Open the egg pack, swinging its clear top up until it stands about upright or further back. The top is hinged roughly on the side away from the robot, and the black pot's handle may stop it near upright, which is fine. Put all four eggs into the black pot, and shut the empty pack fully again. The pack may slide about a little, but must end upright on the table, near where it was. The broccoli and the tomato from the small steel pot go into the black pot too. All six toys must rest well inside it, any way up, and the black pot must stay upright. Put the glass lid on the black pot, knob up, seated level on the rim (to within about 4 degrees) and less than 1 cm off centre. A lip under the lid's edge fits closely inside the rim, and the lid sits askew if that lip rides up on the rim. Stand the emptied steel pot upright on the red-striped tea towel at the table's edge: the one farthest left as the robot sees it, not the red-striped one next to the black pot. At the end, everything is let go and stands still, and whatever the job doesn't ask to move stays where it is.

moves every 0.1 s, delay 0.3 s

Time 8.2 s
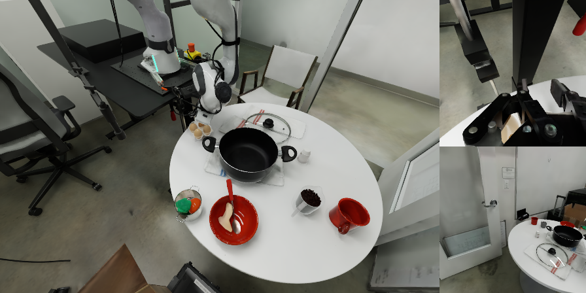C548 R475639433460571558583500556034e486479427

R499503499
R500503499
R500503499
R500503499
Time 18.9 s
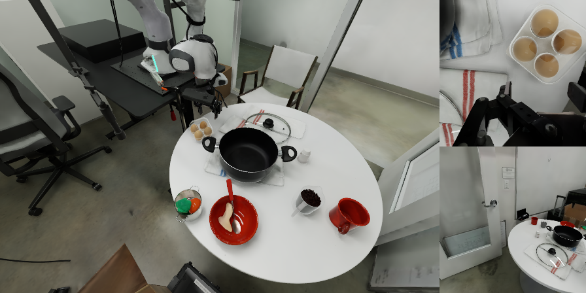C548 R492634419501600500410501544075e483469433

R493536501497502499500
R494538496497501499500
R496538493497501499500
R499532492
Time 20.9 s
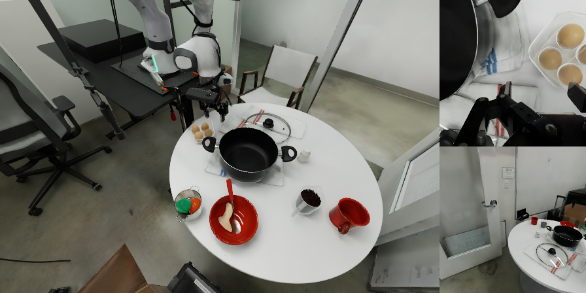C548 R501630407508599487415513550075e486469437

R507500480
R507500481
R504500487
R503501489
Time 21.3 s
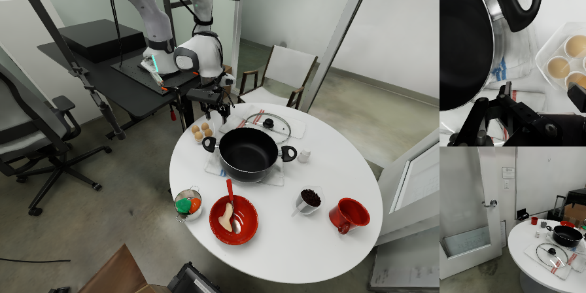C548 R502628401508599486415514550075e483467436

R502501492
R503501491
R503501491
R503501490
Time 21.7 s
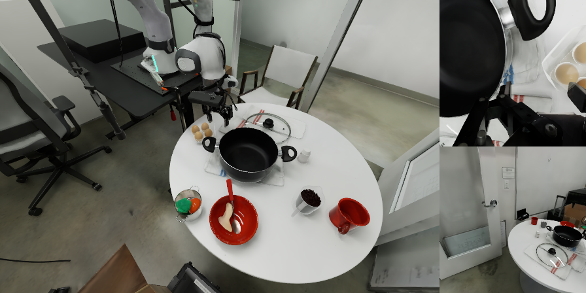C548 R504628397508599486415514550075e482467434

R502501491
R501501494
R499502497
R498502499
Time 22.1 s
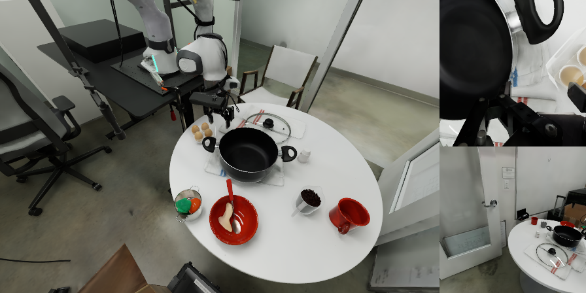C548 R506628394508599486415514550075e480467433

R498502500501497500500
R498502500
R499502500
R499501499
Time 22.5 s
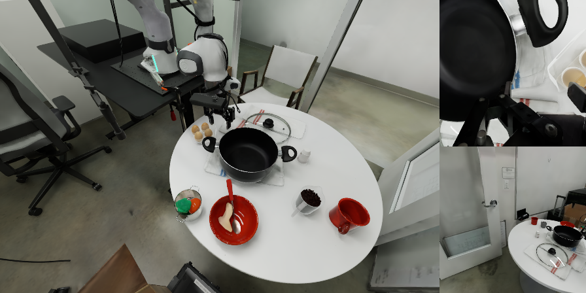C548 R506628393508599486414514549075e480467432

hold
hold
hold
hold
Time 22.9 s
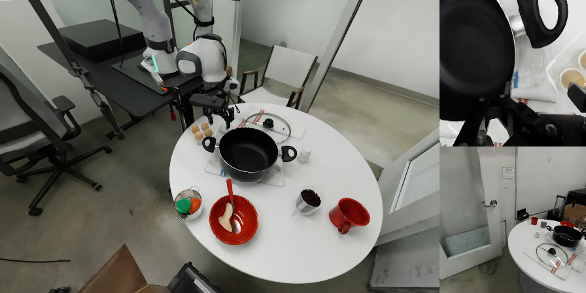C548 R506628393508599487413514548075e478467431

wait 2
R495501512
R490501524
R483501536500500501478
R479500543500500500478
R472500544502499501480
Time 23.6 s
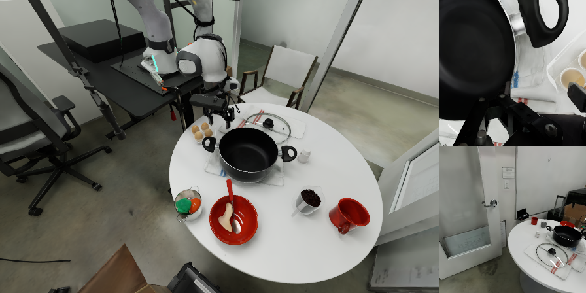C548 R506628394508599487413513548075e479467431

R468500540503497502491
R466500533504497503500
R473498522503497502500
R478498518503496501500
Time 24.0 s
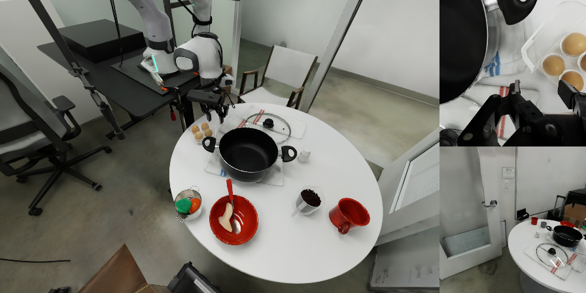C548 R500630406506599490412509546053e482467435

R481499515503496500500
R481500513503496501500
R485500510502498500500
R489503508502498500500
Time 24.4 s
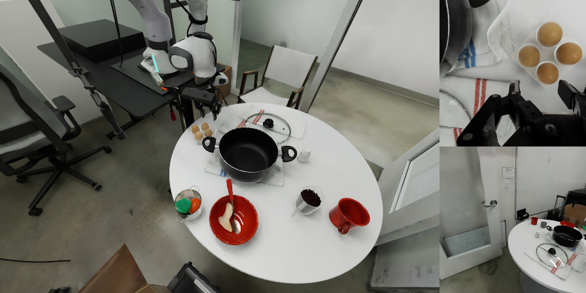C548 R492631413502600495410504543053e482467435

R492506506
R493508505501498500500
R494510505502498500500
R496511503
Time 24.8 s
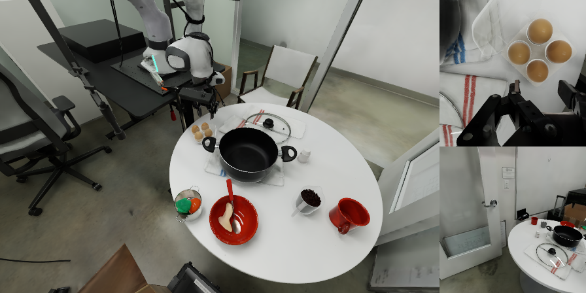C548 R489632416501600498409502540053e481467433

R498512501501499500500
R500511499
R501508499
R501506499
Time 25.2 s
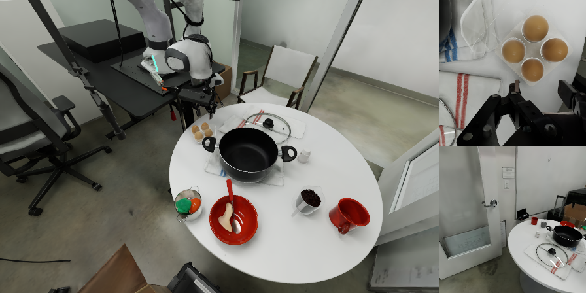C548 R487634417500600499408500539053e481469432

R501504499
R501503499
R501503499
R501502499
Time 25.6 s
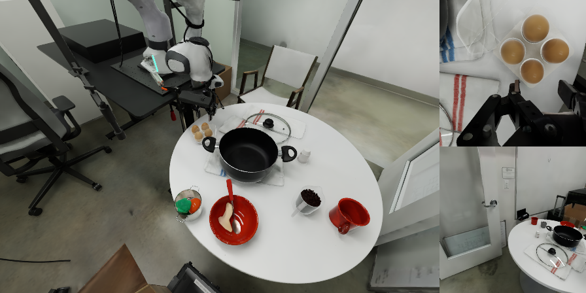C548 R487636418499600500408499538053e482470431

R501502499
hold
hold
hold
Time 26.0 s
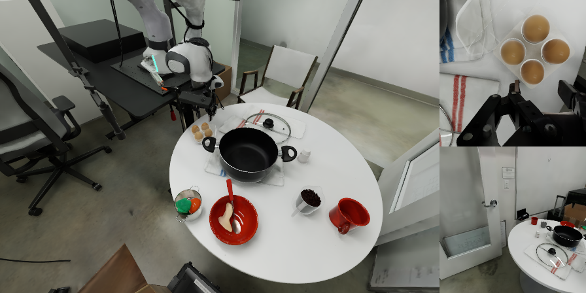C548 R487636417499600500408499538053e482471431

hold
hold
R499499499
R499499499
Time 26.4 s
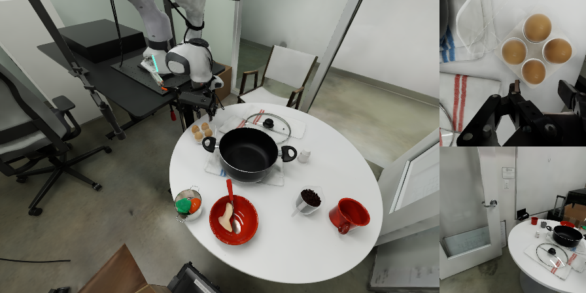C548 R488637417500600500408500538053e483472431

R499499499
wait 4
R500509500
R501519500501499500500
R501528500
R501533500
R502531501
R502527501
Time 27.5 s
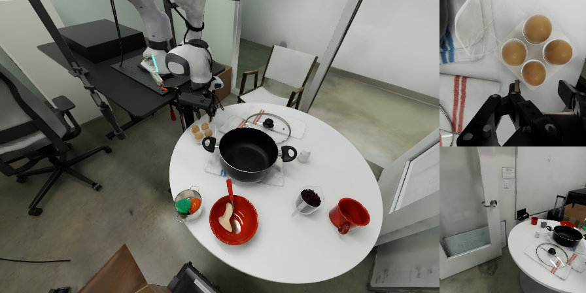C548 R487638417500600500408500538053e483473430

R503519502
R504512502
R505507502
R505504502
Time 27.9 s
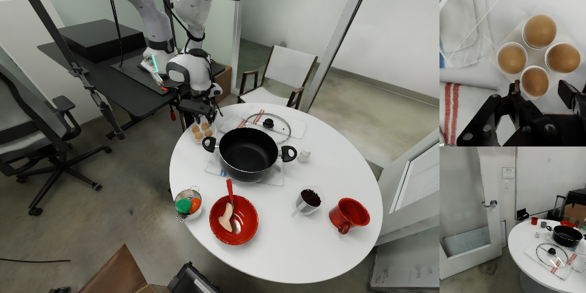C548 R486645417500600500408500538053e486481427

R505503503500500500460
R504502503500500500460
R502502503500500500460
R500501501500500500460
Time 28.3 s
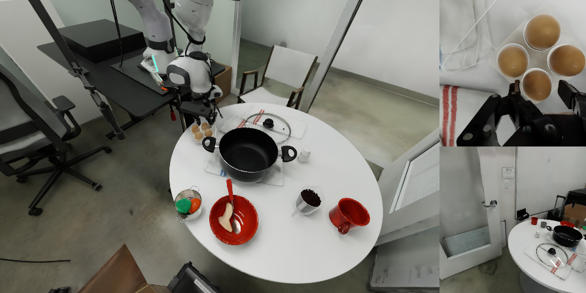C548 R487647416500600500408500538052e487483426

R500501501500500500461
R500501501500500500461
R500501501500500500461
hold
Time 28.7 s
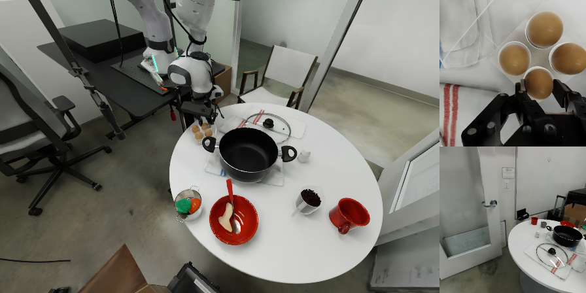C548 R488647417500600500408500538038e488483427

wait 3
R500489501
R500477501
R501463500
R503450499
R503441498
R503436498
R502434496
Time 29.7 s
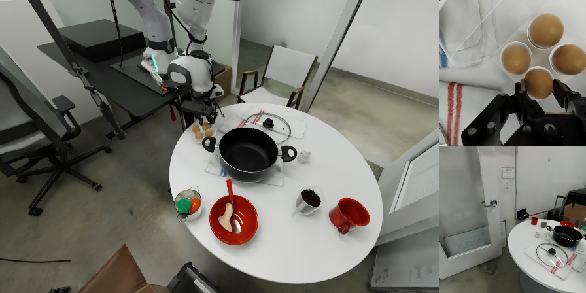C548 R489645416501600500408501538038e486480427

R501435496
R500436495
R499437494
R501441490
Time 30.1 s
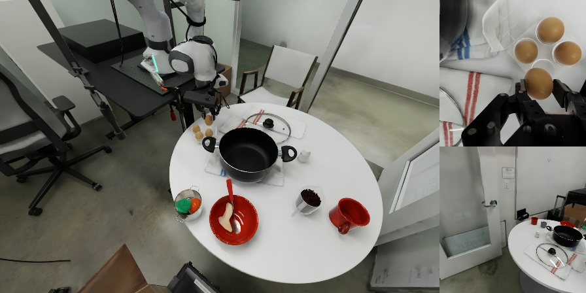C548 R493632415502600500407502537038e477467431

R503446486499500503490
R508457482499500503490
R513468479499500504490
R520482475499500504490
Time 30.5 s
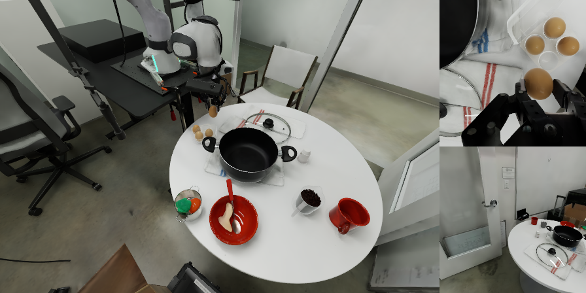C548 R499618413503600502408502538038e462454435

R526492471499500503490
R527499470
R530505469
R532510469500500503490
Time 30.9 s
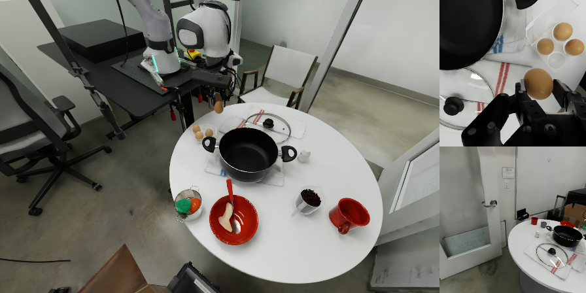C548 R506609408503600501408502538038e457450438

R533511470501500503490
R534511469501501503490
R535511468500501503490
R533510467500501503490
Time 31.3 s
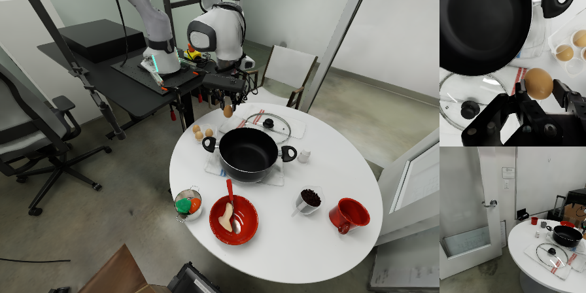C548 R516610400503600500407503537038e460454434

R531510469500501503490
R526509471500501503490
R521507473500501503490
R515506476500501503490
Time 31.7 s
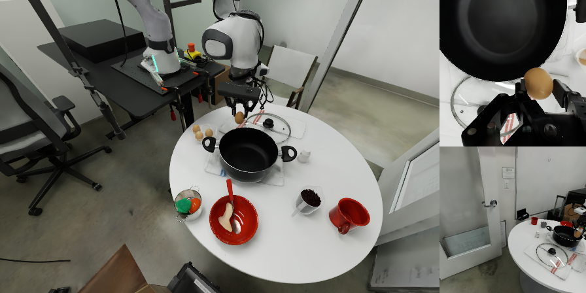C548 R528613393503600500407503537038e465460429

R511504478500501504490
R506502482500501504490
R504500484499501503490
R502499485499501503490
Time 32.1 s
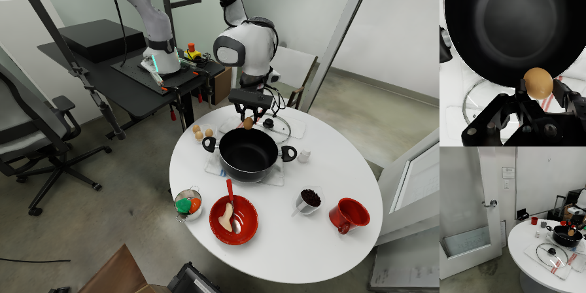C548 R536616388503600501407503537038e468466425

R501499485499501503490
R500499485499501504490
R500499485499501504490
R499499486499501504490
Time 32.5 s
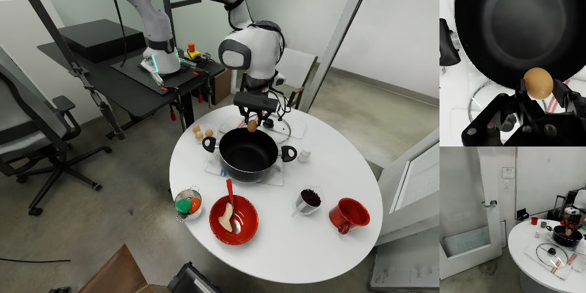C548 R540617386503600501407503538038e470468424

R497498488499501503490
R494498489499501503490
R492497490499501504490
R491497490499501504490
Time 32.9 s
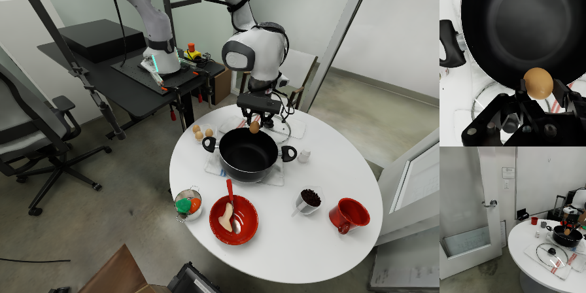C548 R542617384503600501407503538038e471470423

R491496490499500504490
R493496491
R495496494
R497497498
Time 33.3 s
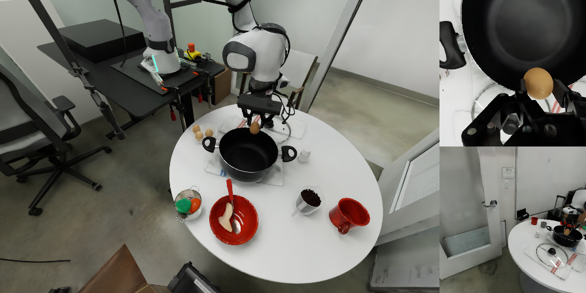C548 R542617383502600501407502538038e471470423

R498498500
R498498501
R499498501
R498498500
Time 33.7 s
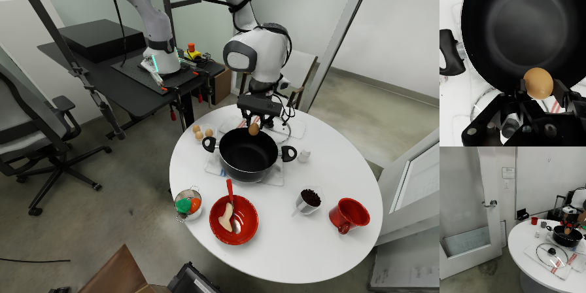C548 R541617381500600500408500538038e472470423

R498498500
R498498500
R499498501
R499499501
R499500502
R499500502
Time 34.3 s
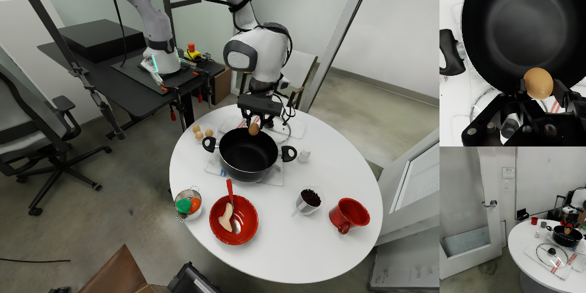C548 R541617381500600500407500538038e472470423

R499500502
R499500502
hold
hold
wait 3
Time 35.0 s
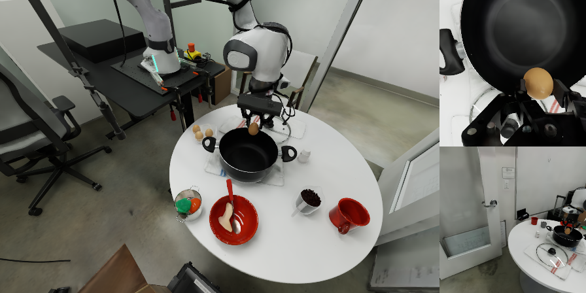C548 R540617382500600500407499538038e472470424

R500511500
R500523499
R501537499
R503550498
R506552496
R509553494500501497490
R511549492499502497490
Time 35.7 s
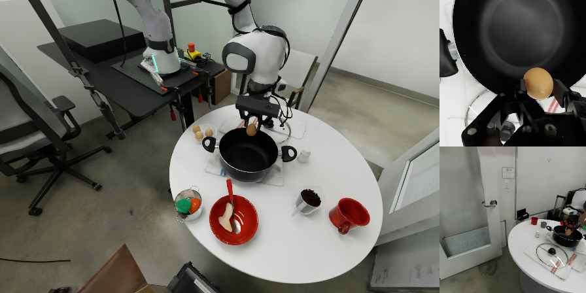C548 R538620383498600501407498537038e473471423

R512543491499502497490
R512538491499502498490
R512531492
R511527492498502498490
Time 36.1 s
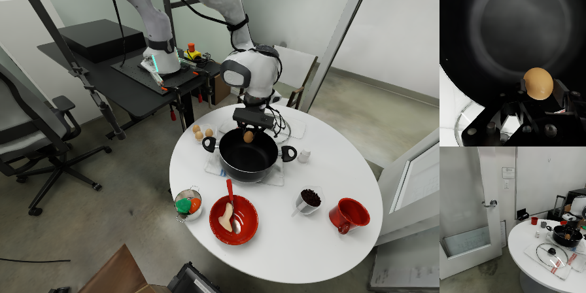C548 R537632383499600502407498537038e476479420

R510524493498502498490
R509523494498502498490
R509523494499502498490
R509521494499502498490
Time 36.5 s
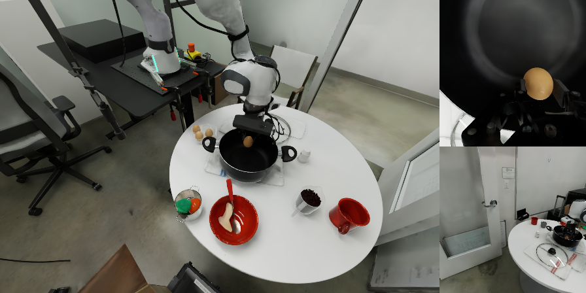C548 R538638383499600502407498536038e478484418

R509521494499502498490
R509522494498502498490
R508519495498502498514
R508517495499502498514
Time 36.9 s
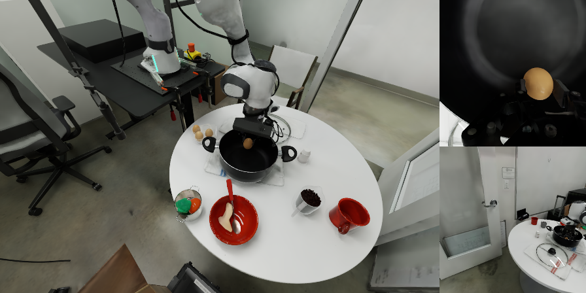C548 R538641383499600502407498536038e479487418

R508515496499502498514
R508513495499502498509
R508512495499502498500
R508512496
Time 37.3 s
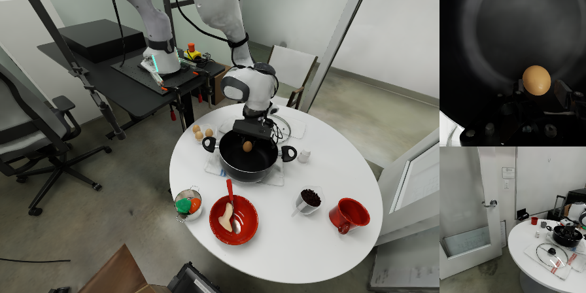C548 R538643383499600501407498536048e480488418

R507512497
R505510498
R503506499
R502501499
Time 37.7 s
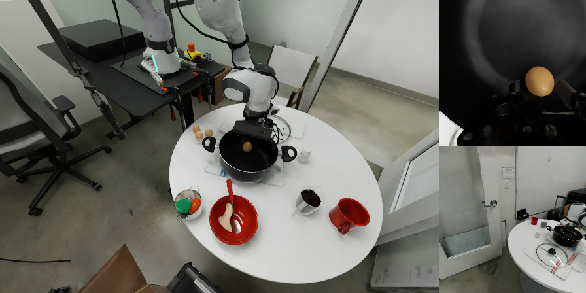C548 R539644382500600501407499537053e480490417

R501498499
R500496500
R499497501
R498497502
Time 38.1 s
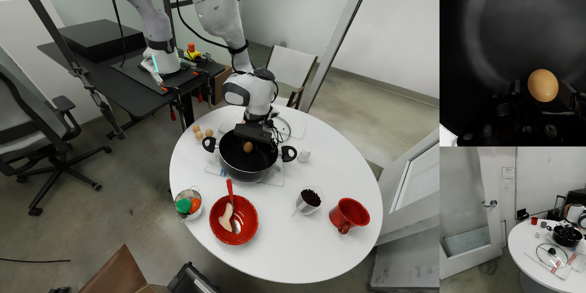C548 R540647381501600501407501538053e481493416

R498497502
R498497502
R498497502
R498497502
R498497502
R498497502
R498497502
R498498502
R498498502
R499499501
hold
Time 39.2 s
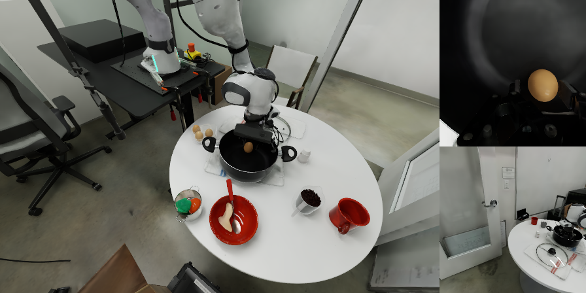C548 R541646381501600500407501538053e481492416

hold
hold
hold
R499486500
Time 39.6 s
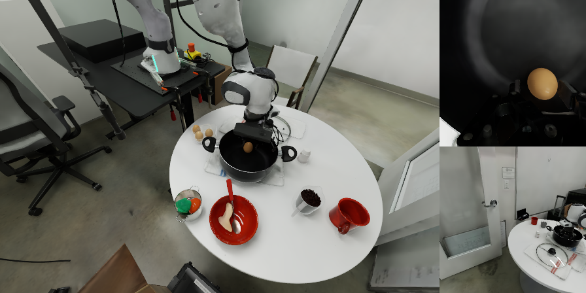C548 R540646381501600500407501538053e480491417

R499472500
R499458500
R498448501
R496445502501501502500
R494446503502501503500
R492449505502501504500
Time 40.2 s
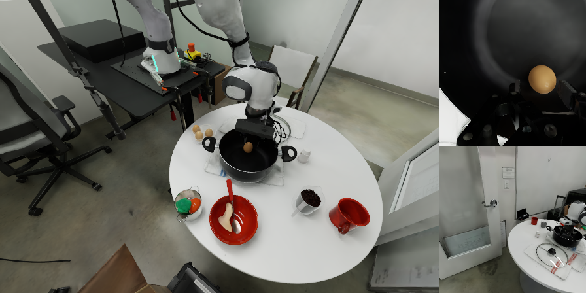C548 R541640381501600499407501537053e479487418

R491452507502501503500
R485460510502501503500
R478466513503500503500
R469475517503500503500
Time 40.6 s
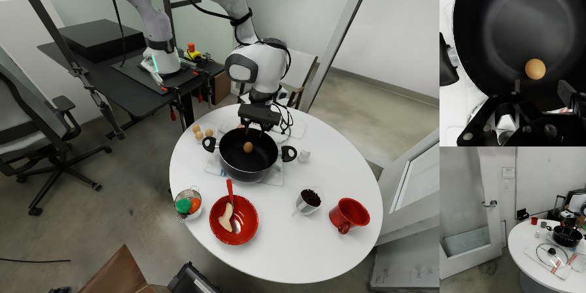C548 R541624380498600499407498538053e476475422

R463482520503500502500
R458488523503500502500
R456492524502499502500
R460494523
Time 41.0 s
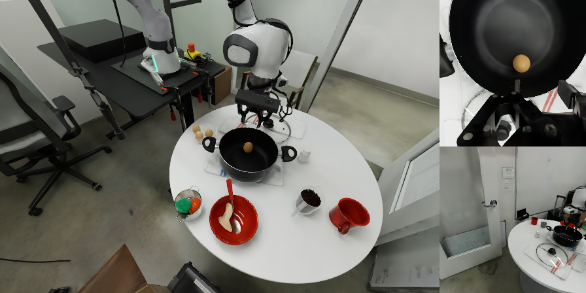C548 R535615384493600499408494539053e472466427

R461495521501499500500
R459495519
R461495517500498500500
R460495516499498500500
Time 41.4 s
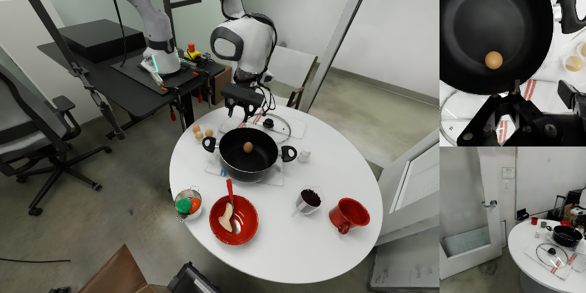C548 R522613392489599502409489539053e468460431

R460495516499498500500
R463495515
R462495515499498500500
R462496516
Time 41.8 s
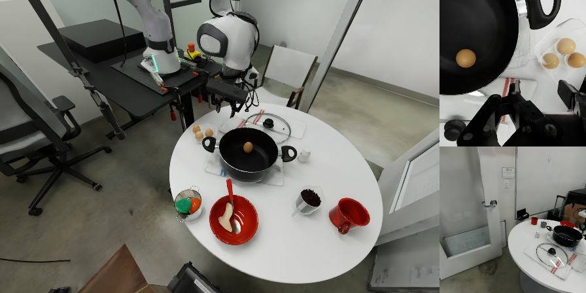C548 R509613399486599503409485539053e464456434

R464496514499498500500
R465501513499499500500
R467506512498499500500
R472517509498500500500
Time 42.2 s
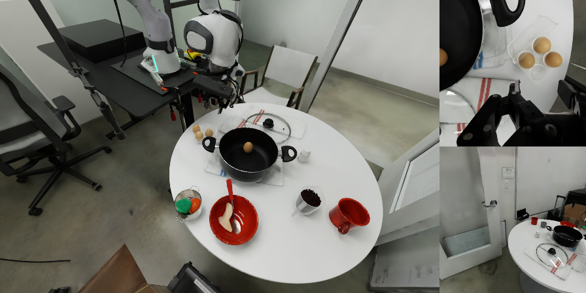C548 R496614405482598504409482538053e461452437

R477526507498500501500
R486535503
R494541500500500501500e526533471
R498543497e527536470
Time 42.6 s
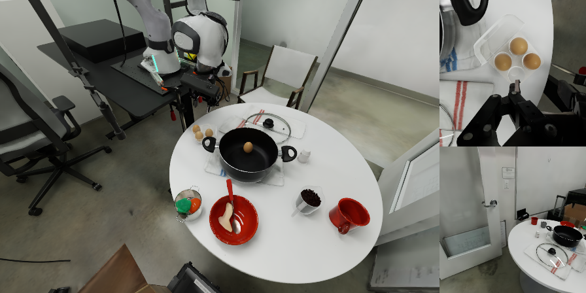C548 R484616410480598504410480538053e460451438

R501541492
R505532488
R506528488499499500500
R506525488
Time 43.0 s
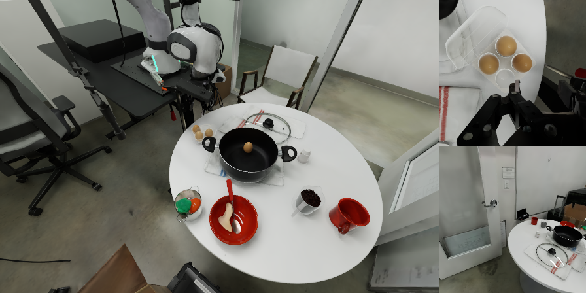C548 R478624414477597504410477538053e465456434

R506524488
R506522489
R506522489
R506519489
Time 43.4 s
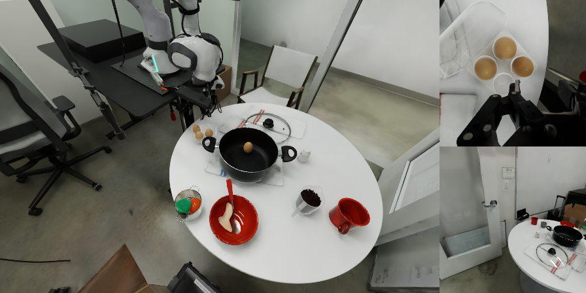C548 R477630414476597505411476538053e469461430

R506519489
R506519489499499499500
R506517489
R506515489
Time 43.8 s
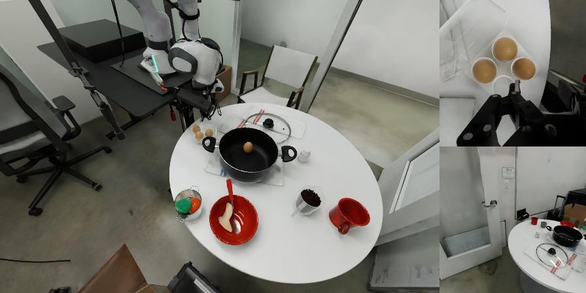C548 R477633414476597504411476538053e472464429

R507513489
R507511489
R507510489
R507510489
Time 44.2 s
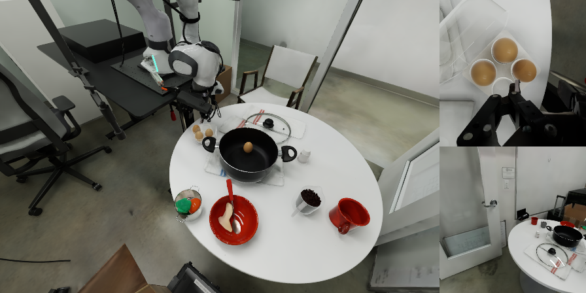C548 R476635414475597505411475539053e473466428

R506509491
R504507495
R502505498
hold
